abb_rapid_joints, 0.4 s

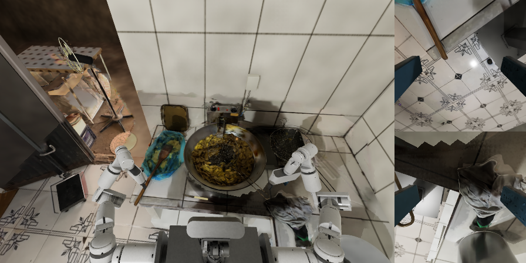R joints -36 56 72 -100 57 137 17, 409 -404 282, 2 1 -100, 25 -97 0, 94. L joints -141 -65 123 -108 -63 131 -16, 413 425 294, -4 -3 -100, -63 -77 5, 94. Camera -96 29 1348, 66 4 -75, 3 -100 -3
T_ROB_R: MoveAbsJ [-35.6,56.3,72.0,-100.2,56.9,137.2,17.0], vmax, fine, tool0;
T_ROB_R: g_MoveTo 94.0;
T_ROB_L: MoveAbsJ [-141.0,-65.3,123.3,-107.6,-62.7,130.7,-15.7], vmax, fine, tool0;
T_ROB_L: g_MoveTo 94.0;

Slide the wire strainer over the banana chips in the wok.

T_ROB_R: MoveAbsJ [-32.0,67.6,62.8,-100.3,57.6,137.4,12.4], vmax, fine, tool0;
